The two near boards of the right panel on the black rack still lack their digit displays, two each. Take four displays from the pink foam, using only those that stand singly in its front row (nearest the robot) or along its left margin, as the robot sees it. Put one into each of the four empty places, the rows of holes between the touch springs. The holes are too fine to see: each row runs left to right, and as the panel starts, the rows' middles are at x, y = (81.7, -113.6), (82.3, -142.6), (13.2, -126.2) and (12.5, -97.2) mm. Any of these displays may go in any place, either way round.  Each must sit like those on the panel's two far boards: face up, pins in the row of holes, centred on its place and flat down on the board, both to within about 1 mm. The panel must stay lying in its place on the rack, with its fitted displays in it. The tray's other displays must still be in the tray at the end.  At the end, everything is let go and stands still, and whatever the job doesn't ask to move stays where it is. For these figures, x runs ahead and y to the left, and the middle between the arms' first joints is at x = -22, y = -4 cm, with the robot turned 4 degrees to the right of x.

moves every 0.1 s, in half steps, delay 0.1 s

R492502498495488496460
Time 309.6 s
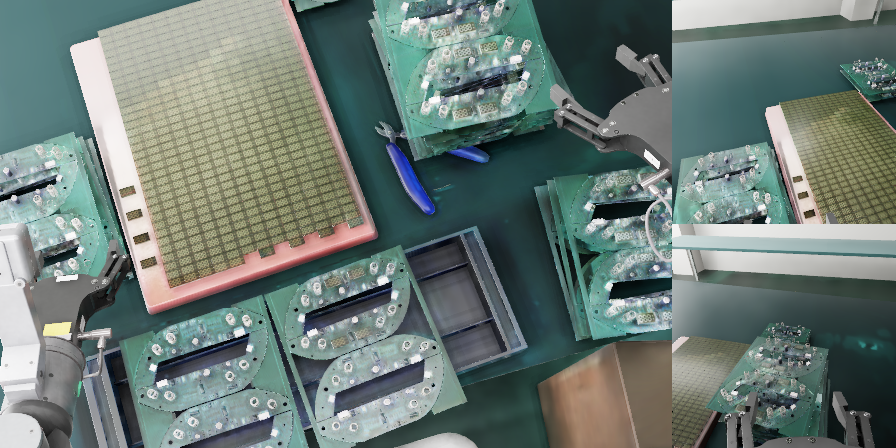C572 R560678347449528581585502553070e585703228 L433708310490558581599500513071e446700182

R483504493491476493460
R471504492489462489468
R460510487485454486488
R447516483484446481500
R431520479484438477500
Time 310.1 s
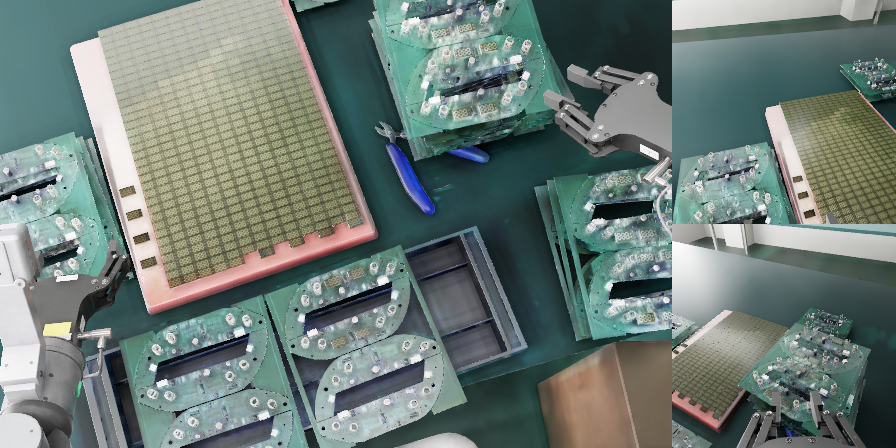C572 R551680343430540559565503576028e599696238 L433708310490558581599500513071e446700182

R425524477487436473500e597402598
R423526477489436472500e577392604
R428538476493436467500
R422532476496434468500
R420530480502436469500
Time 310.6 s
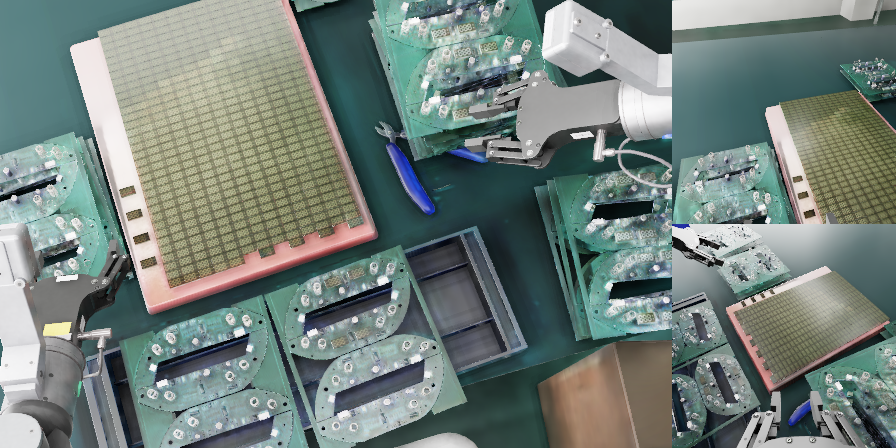C572 R531688335422562507512504599027e614675262 L433708310490558581599500513071e446700182

R426532482505436468500
R426536482509434469500e448362612
R424542481513430466500e415352611
R424548483518424466500e382354604
R425550487522420465500e351358589
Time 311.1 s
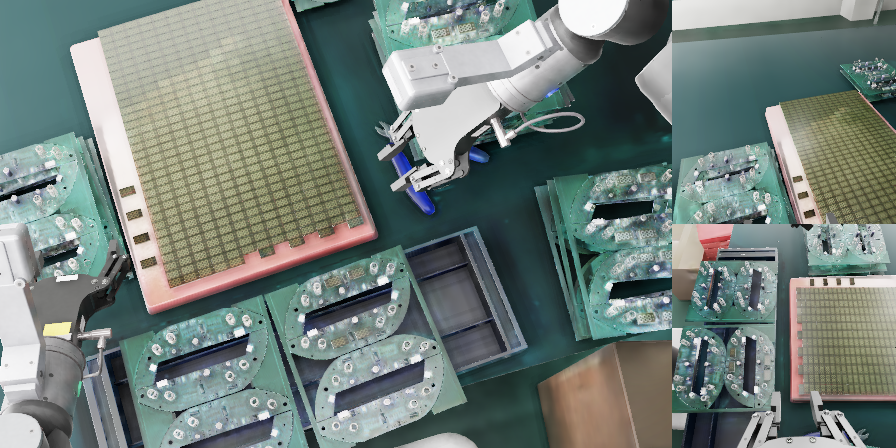C572 R514696328439575475466503594027e607652285 L433708310490558581599500513071e446700182

R432552491528420466500e336380567
R439552495531424471500e335410539
R448552494529432477500
R455556492528436483500
R458560486527434487500
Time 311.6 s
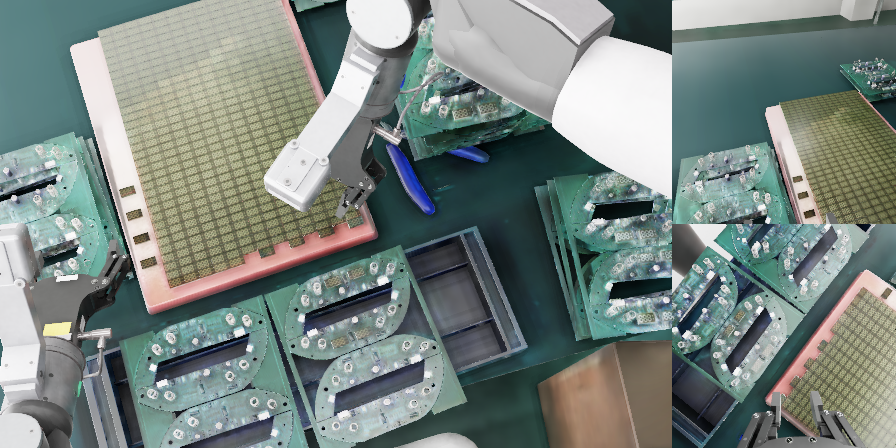C572 R498710325479592467416501555027e572630298 L433708310490558581599500513071e446700182

R463564484527434491500e415496491
R471566486526434495500e436492491
R485562494528434495500
R490556493523444498500
R494550490518452501500
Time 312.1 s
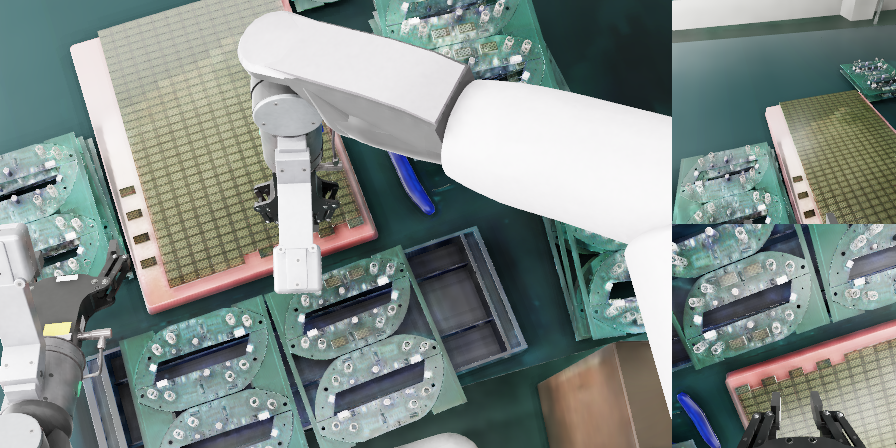C572 R489727323501599489400500494027e554630296 L433708310490558581599500513071e446700182

R500542494514462502500
R502534492510470503500
R504522495506482502500
R505516495502490501500
R503508497
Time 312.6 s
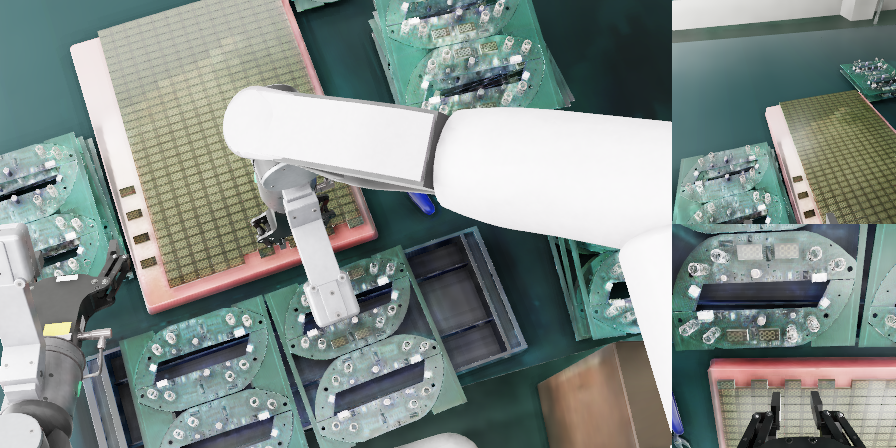C572 R489735323500600500406500467027e553630296 L433708310490558581599500513071e446700182

R503504497
R502502499
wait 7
R500506500
R500512500
R500510500
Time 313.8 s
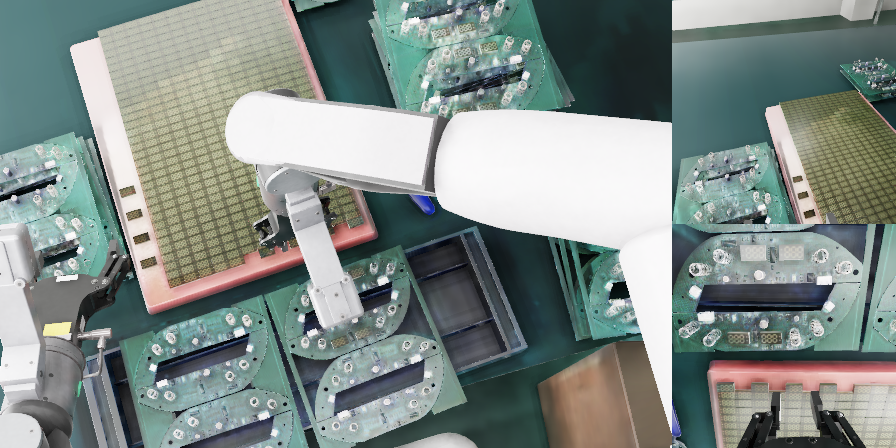C572 R489736322500600500406500466027e553631296 L433708310490558581599500513071e446700182

R498510499
R496512501
R498512499
R498512499e504522501
R498512499e506524502
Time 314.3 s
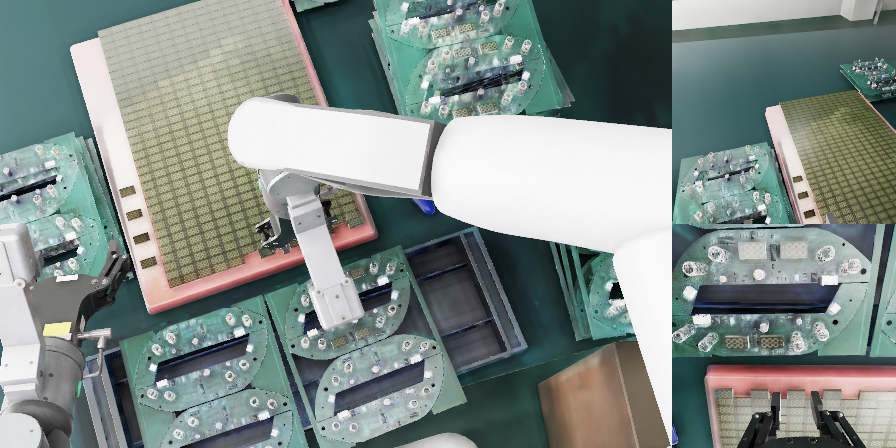C572 R489739323500600500406500466027e553633296 L433708310490558581599500513071e446700182

R495512496499504502500
R496512499
R498512501
R496510501
R496508499
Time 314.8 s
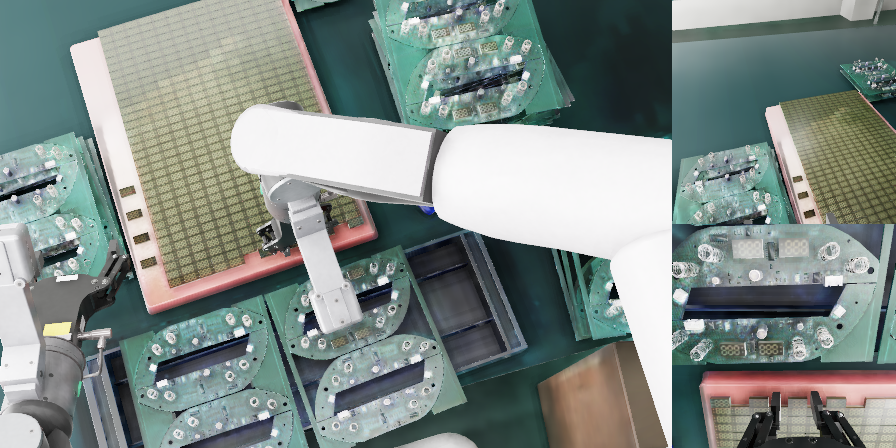C572 R489742323500600500406500467027e553636296 L433708310490558581599500513071e446700182

R496506501
R498506501e501516498
R498502501e502514499
R497500497
hold
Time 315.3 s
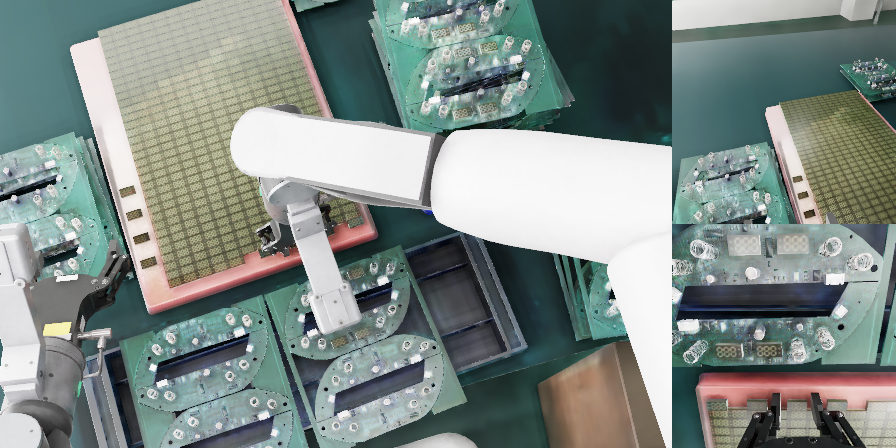C572 R489743323500600500406500467027e553639296 L433708310490558581599500513071e446700182

hold
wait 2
R498500499500500500487
R500500500500500500487
R499500502500500500492
hold
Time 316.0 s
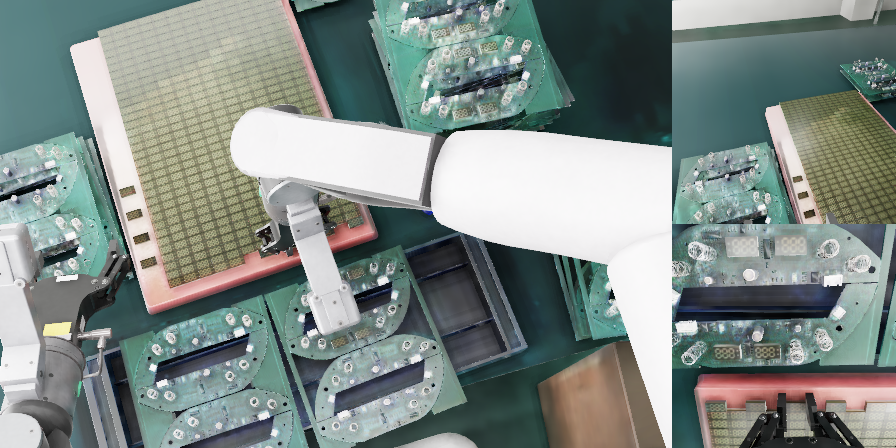C572 R489743322500600500406500467017e553639296 L433708310490558581599500513071e446700182

R499498502
R499494502
R499492502
R499490502
R499490502
R499488502e508504502
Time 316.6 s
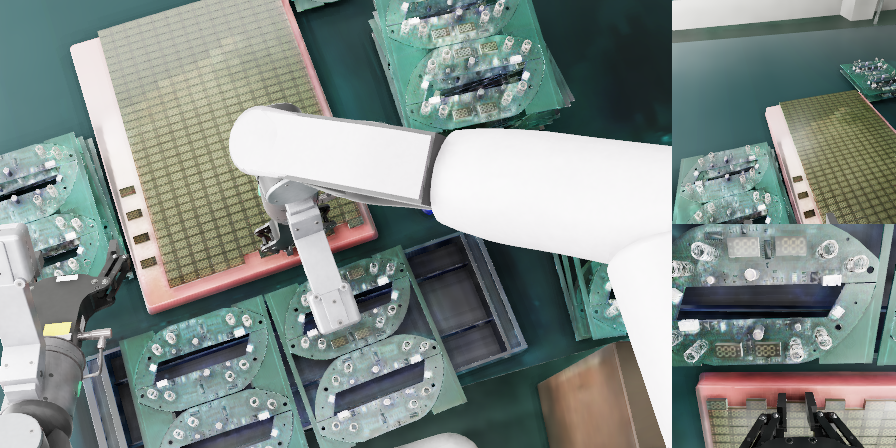C572 R489743322500600500406500467017e553639296 L433708310490558581599500513071e446700182

R500488500e510504503
R499488498
R499484496
R498478499
R498462501
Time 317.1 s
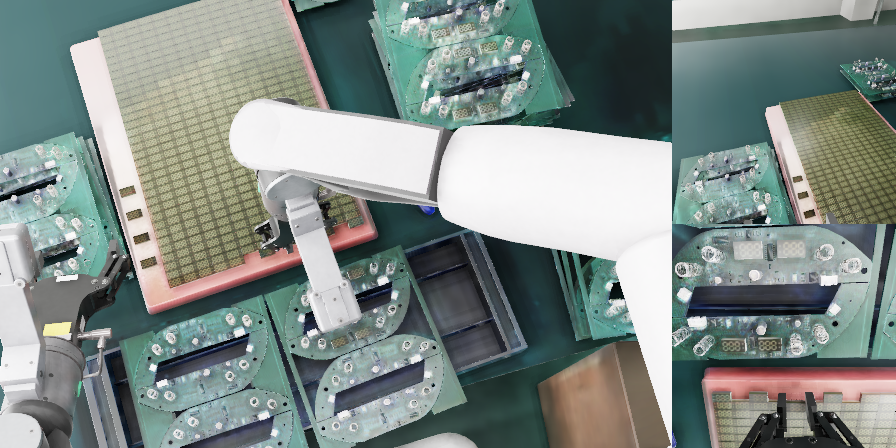C572 R489739322500600500406500467017e556638297 L433708310490558581599500513071e446700182

R500448500
R510444478498500506500
R522450458498500508500
R543470429497498510500
R549486412497498510500
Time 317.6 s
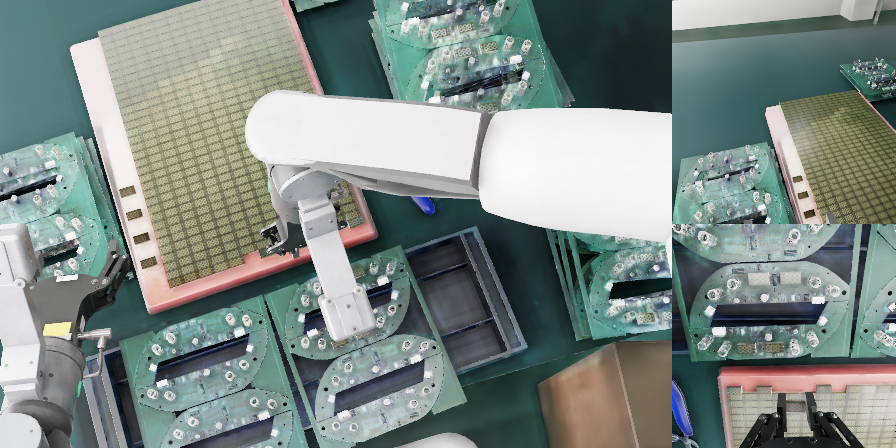C572 R492729316497600499406497467017e564631298 L433708310490558581599500513071e446700182

R556496403495498509500
R555498405495498509500
R550500416495498509500
R543500427496498507500
R532502445
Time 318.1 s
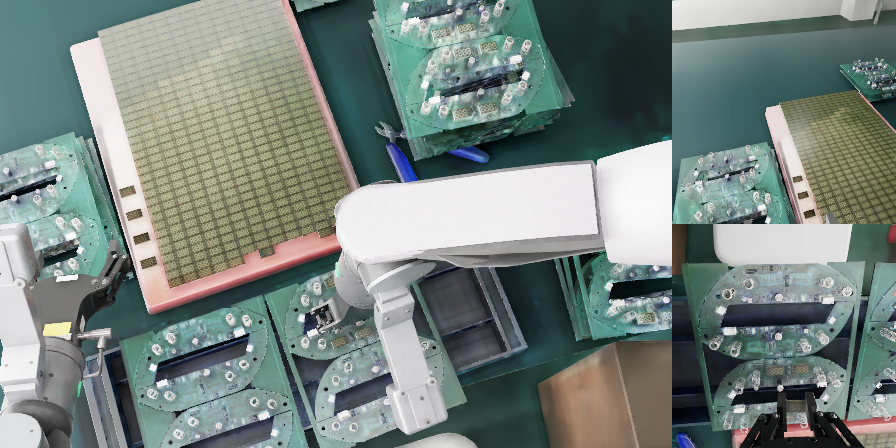C572 R504728294489599496407488466017e583628297 L433708310490558581599500513071e446700182

R525506455499498504500
R516508473
R511510484
R504506493
R502504494
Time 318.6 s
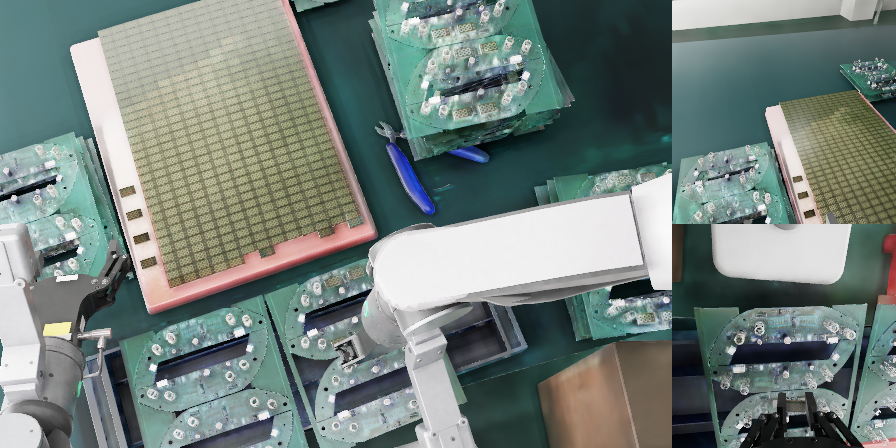C572 R509729287487599496407486465017e589629296 L433708310490558581599500513071e446700182

hold
hold
R501506498
R502512499
R502514499
R501516498
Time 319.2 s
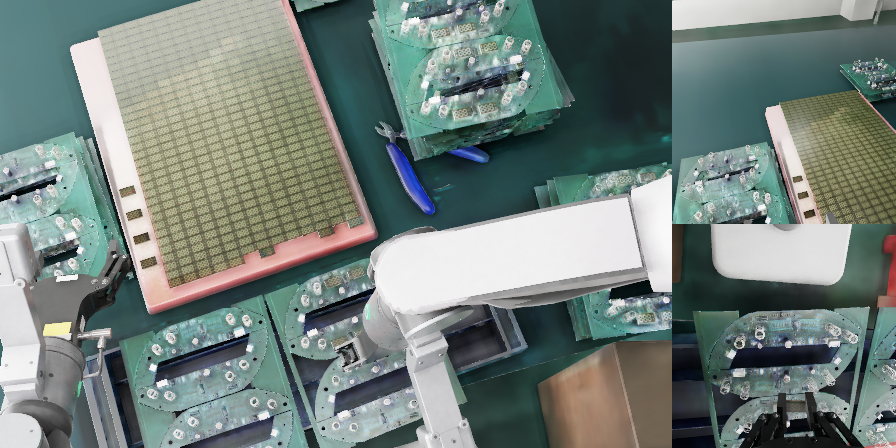C572 R509731287487599496407486465017e589630296 L433708310490558581599500513071e446700182

R501516498
R501514498
R501512498
R500514500
R500510500
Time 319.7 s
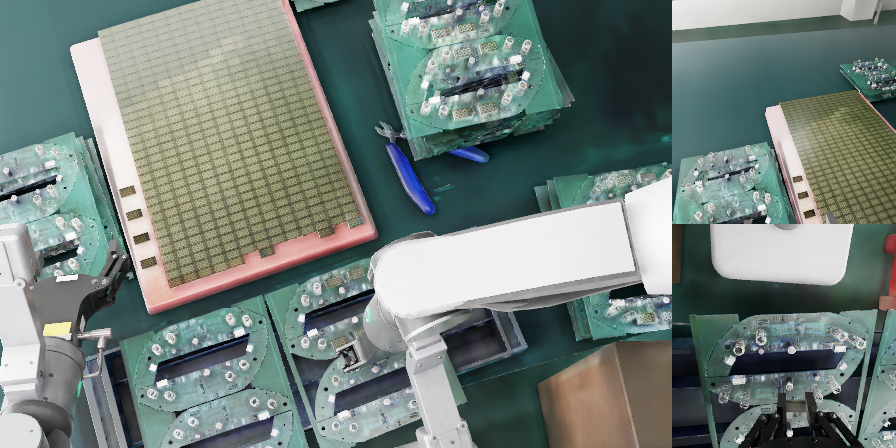C572 R509734287487599496407486465017e589631296 L433708310490558581599500513071e446700182

R499508496
R498508493
R497508495
R499504498
hold
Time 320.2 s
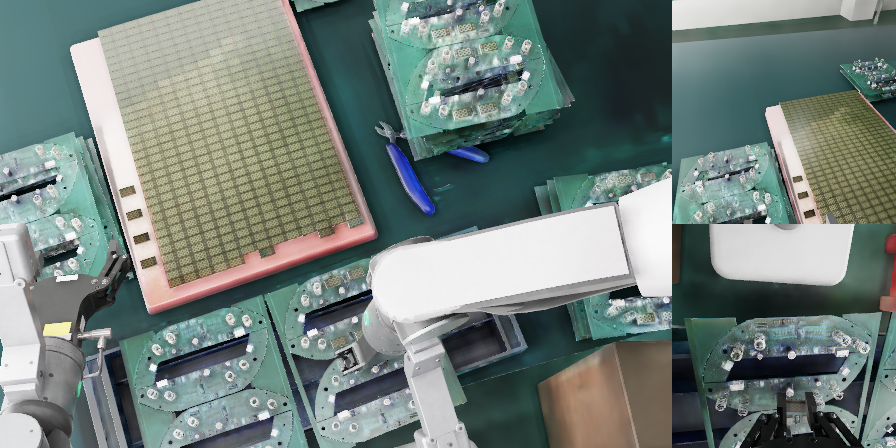C572 R509735286487599496407486465017e588632296 L433708310490558581599500513071e446700182

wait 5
R501502498
R501502496
R501502496
R501502498
R501504498
R501504498
hold
R499502502
R499504502
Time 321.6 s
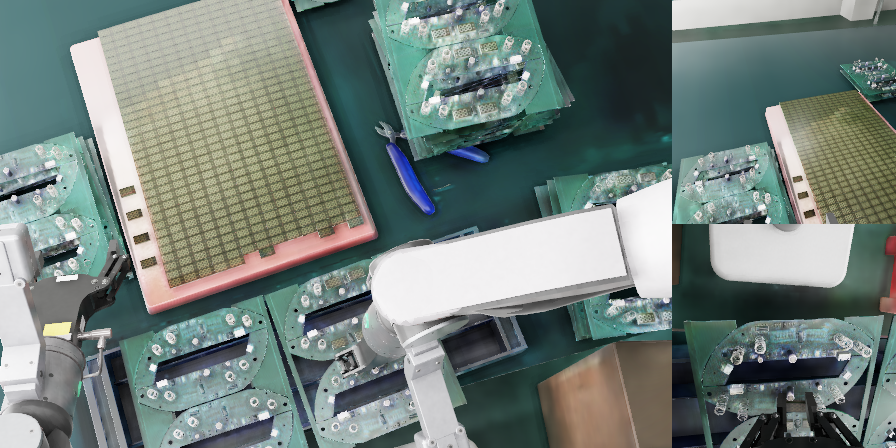C572 R509736286487599495407486465017e588633296 L433708310490558581599500513071e446700182

R499506502
R500506500
R500506500
hold
hold
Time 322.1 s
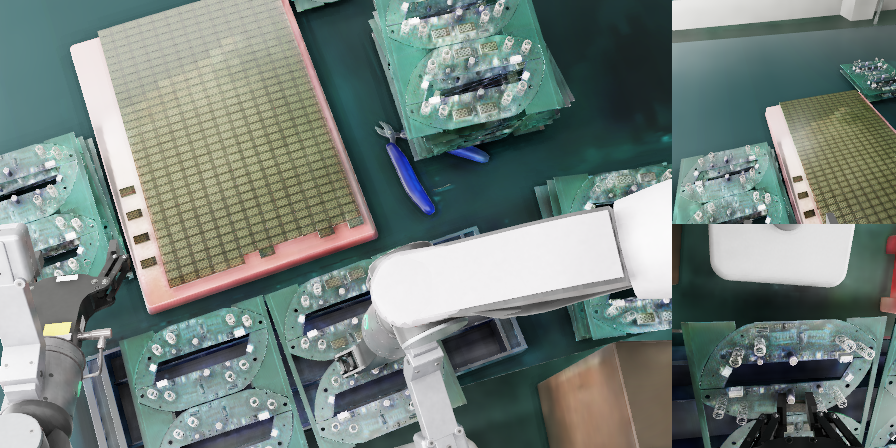C572 R509737286487599495407486465017e588633296 L433708310490558581599500513071e446700182

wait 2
R502500501500502500504
R502498501
R501494502
R499488502
R500482506
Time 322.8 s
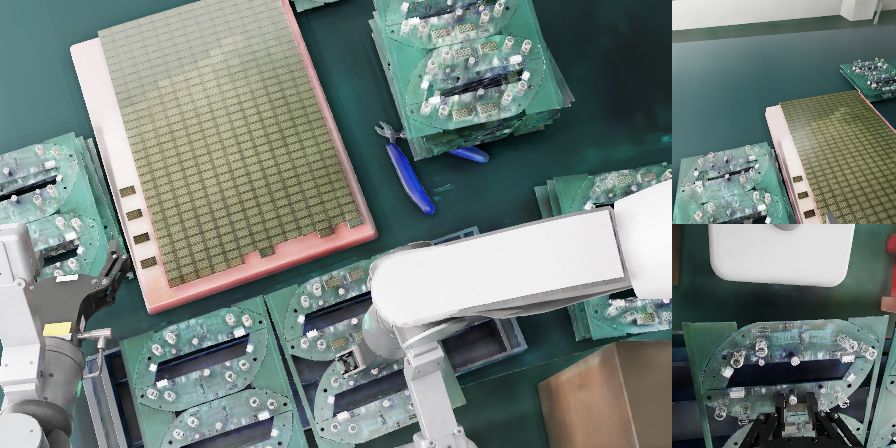C572 R509738286487599495407486466020e588633296 L433708310490558581599500513071e446700182

R502476509
R502470509
R500464508
R489456516
R481450524501500498500
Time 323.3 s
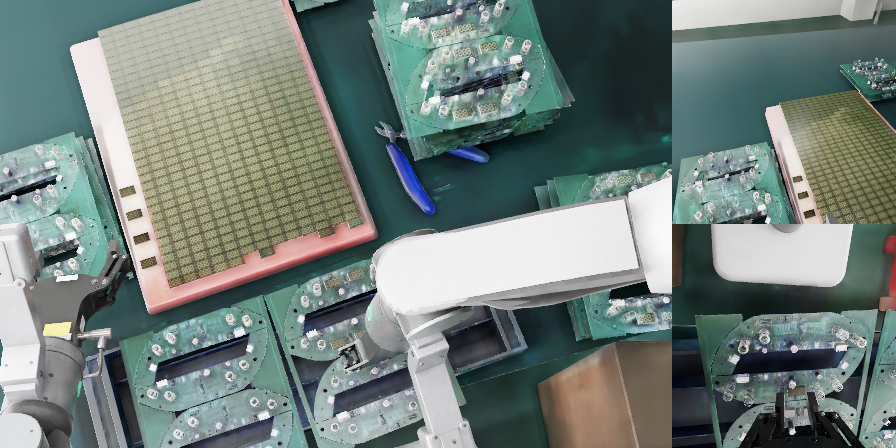C572 R510733286487599495407486466020e589630296 L433708310490558581599500513071e446700182

R457466550503500497500
R434484573505500495500
R419496590506500493500
R409498595504500493500
R407502595505502491500
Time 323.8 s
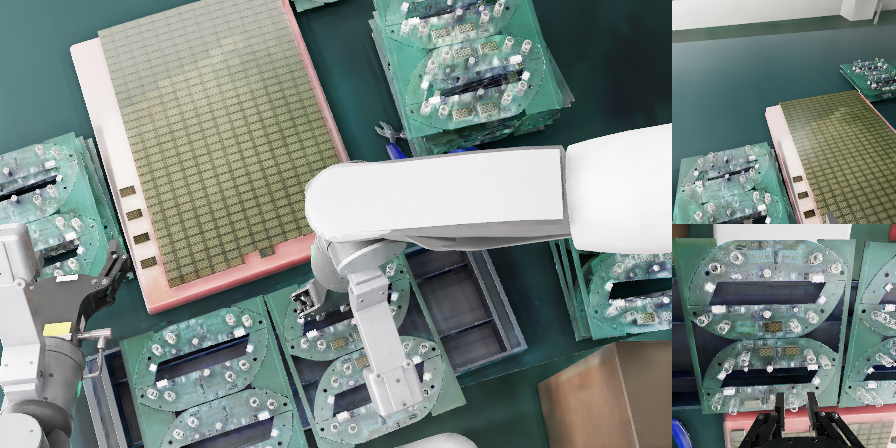C572 R497727302492600497407491466020e575628298 L433708310490558581599500513071e446700182

R410504593505502491500
R432532566504502493500
R452556545504502495500
R481566516
R495560503499502496500
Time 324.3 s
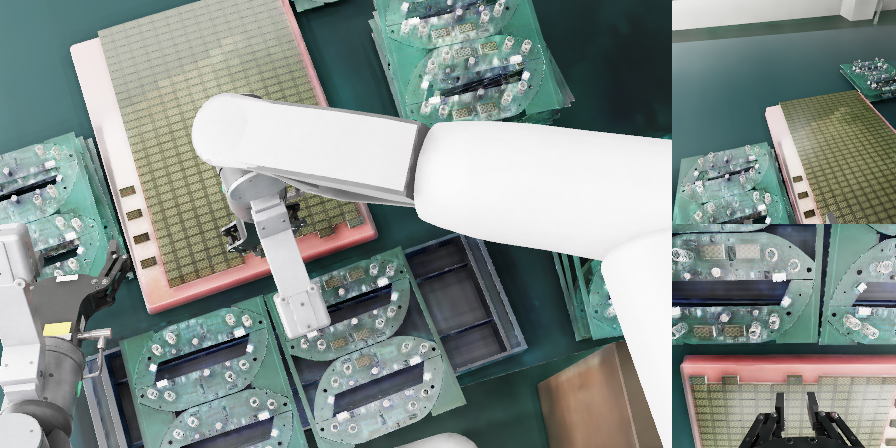C572 R481732319498600500406498466020e551635296 L433708310490558581599500513071e446700182

R502540499
R499524498
R500508500
hold
hold
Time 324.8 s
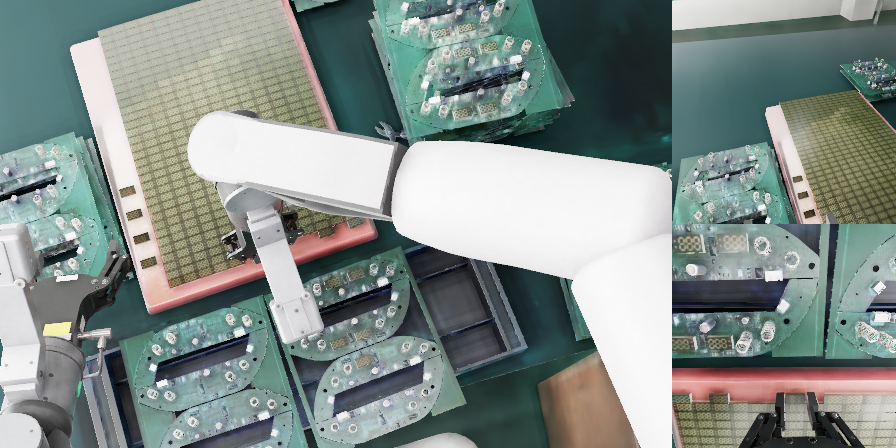C572 R480741320500600500406500467020e547641294 L433708310490558581599500513071e446700182

hold
R500504500500500500507
R501508498500500500507
R501510498
R501508498
R500506500
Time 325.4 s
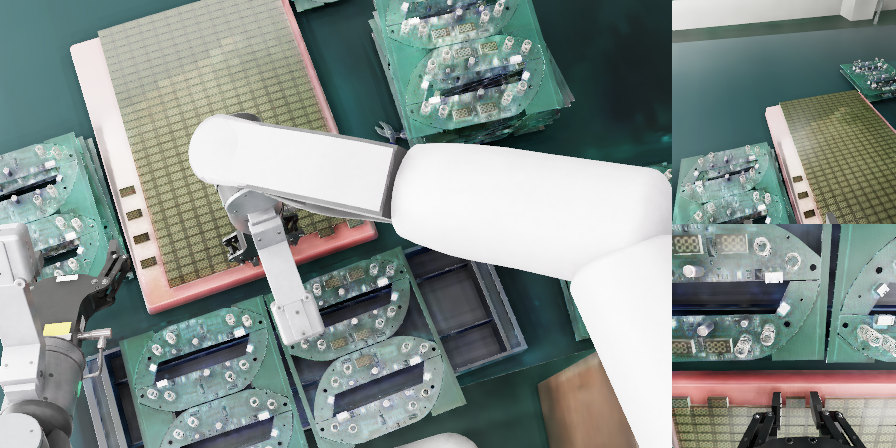C572 R480742319500600500406500467026e546641294 L433708310490558581599500513071e446700182

R499506502
R499504502
hold
hold
hold
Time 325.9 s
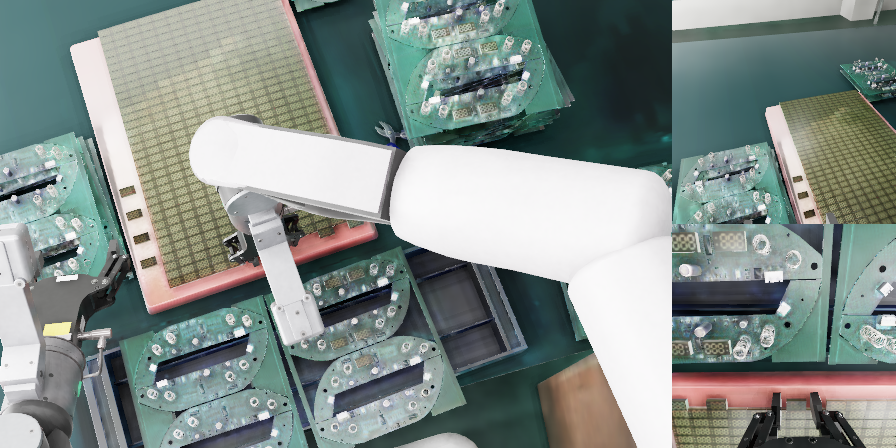C572 R480743320500600500406500467026e546642294 L433708310490558581599500513071e446700182

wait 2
R500500500500500500488
R500500500500500500488
R500500500500500500492
hold
R500498500
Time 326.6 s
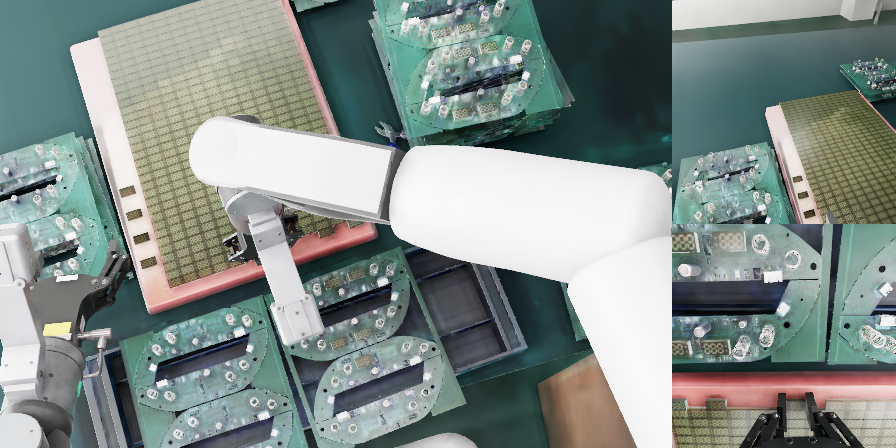C572 R480743320500600500406500467017e546642294 L433708310490558581599500513071e446700182

R500496500
R500494500
R500490500
R500488500
R500488500
R499488502
R499486502
R498478501
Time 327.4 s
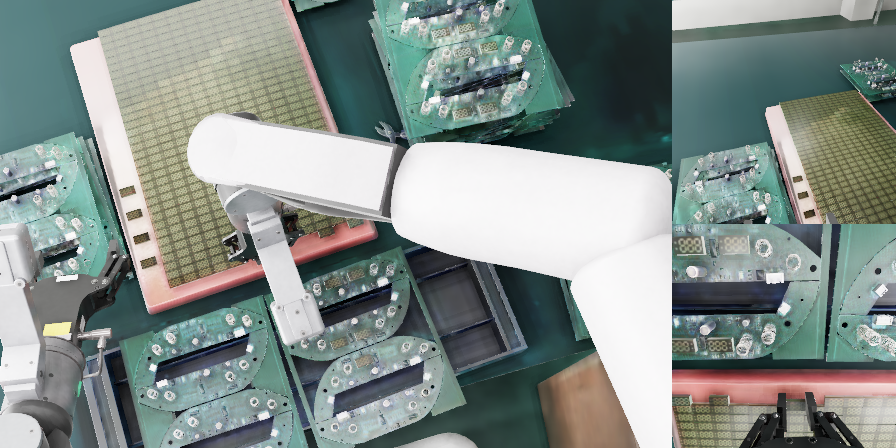C572 R480741319500600500406500467017e547640294 L433708310490558581599500513071e446700182

R498472501
R499456502
R502442501502500501500
R523444484502500499500
R546454463503500497500
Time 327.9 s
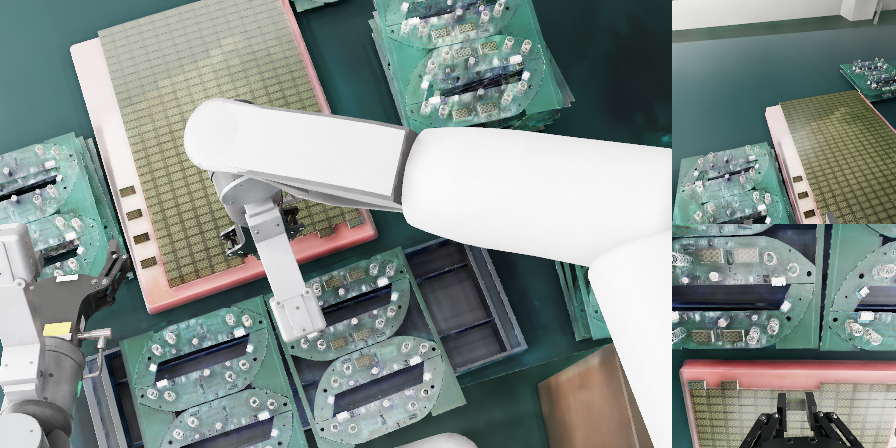C572 R481732318501600500406501467017e550635295 L433708310490558581599500513071e446700182

R573474439503500497500
R585488424504500495500
R595496420502498494500
R590496423502498494500
R580496435e549456497
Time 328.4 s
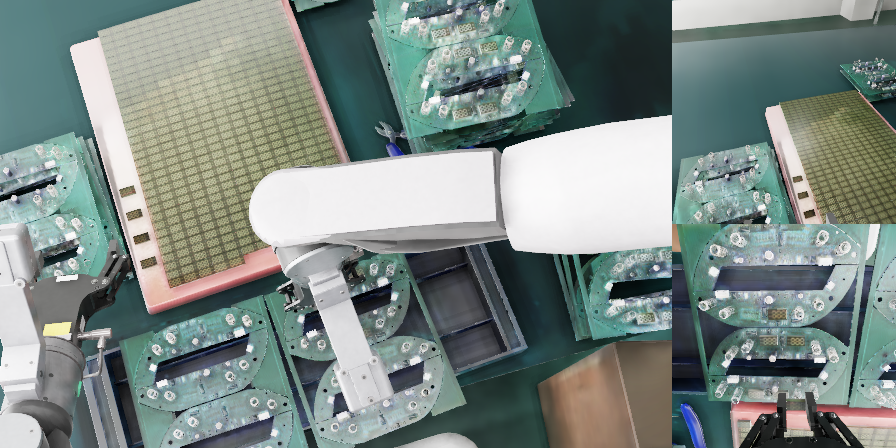C572 R500728301505600502406506467017e567627298 L433708310490558581599500513071e446700182

R568496442501498496500e533454495
R554498461
R540502468501500496500
R526506480
R513506489e497482497
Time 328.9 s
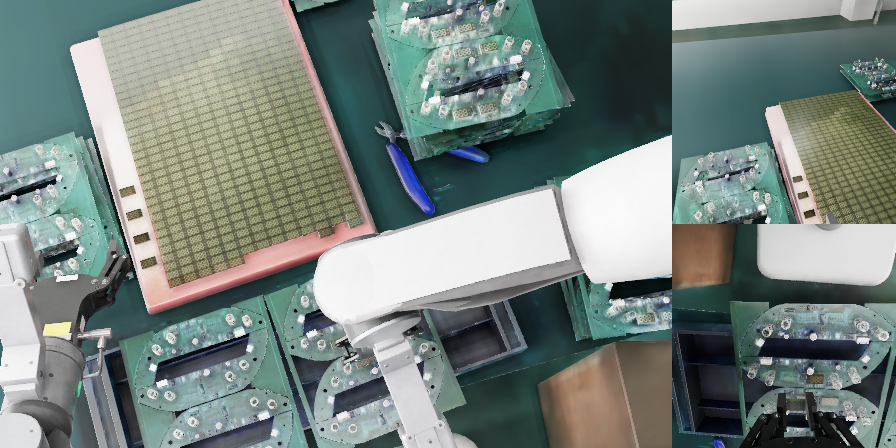C572 R513729289509600503406509466017e575621297 L433708310490558581599500513071e446700182

R505504497e494482498
hold
hold
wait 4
R502504501
R501510502
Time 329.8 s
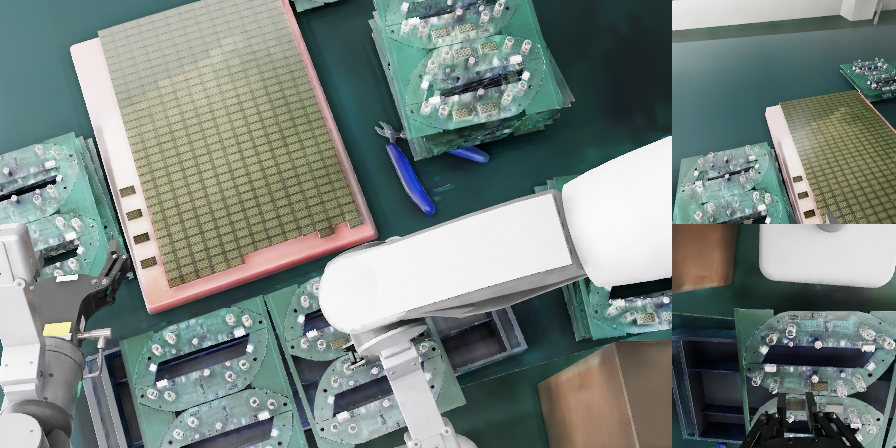C572 R515730288509600503406509466017e574619297 L433708310490558581599500513071e446700182

R501512502
R502512501
R500514500
R500514500
R502514501
